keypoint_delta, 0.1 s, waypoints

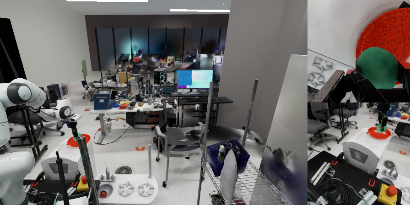R -623 722 1152, 13 99 7, -48 0 88, 55. Camera 799, 0 34 94, 100 0 0

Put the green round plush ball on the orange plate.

R468513525480501535515501462
